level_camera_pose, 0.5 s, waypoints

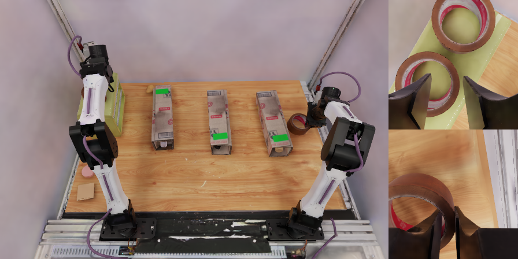R 503 890 611, 12 87 47, 97 0 -24, 15. L -412 694 703, -54 59 60, 81 15 57, 41. Camera 951, -2 83 55, 100 2 0
R626722403512587547597500476015 L397674426446559560581515557041

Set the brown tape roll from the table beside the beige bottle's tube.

R625723402511587547597501476000 L397674426446558560581515557042
